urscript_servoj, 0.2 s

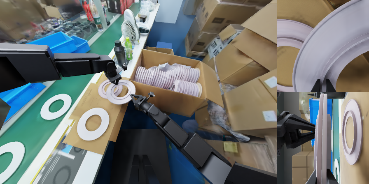R joints 2 12 41 -97 -98 2 7, 448 64 95, 66 75 -2, -2 -1 -100, 8. L joints 73 -39 -101 92 80 5 -69, 543 177 104, -3 -3 -100, -77 -64 4, 6. Torso joints 40. Base. Camera 218 25 543, 50 0 -87, 0 -100 0
servoj([0.0343, 0.2083, 0.7219, -1.6860, -1.7109, 0.0282, 0.1191]) # right
rq_move(234) # right
servoj([1.2759, -0.6818, -1.7567, 1.6055, 1.3929, 0.0894, -1.2037]) # left
rq_move(241) # left
set_torso([0.040])
set_base([0.000, 0.000, 0.0000])

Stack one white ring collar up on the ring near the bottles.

servoj([0.0331, 0.2078, 0.7217, -1.6818, -1.7119, 0.0402, 0.1196]) # right
rq_move(241) # right
servoj([1.2943, -0.6883, -1.7542, 1.6115, 1.3998, 0.0840, -1.2196]) # left
rq_move(255) # left
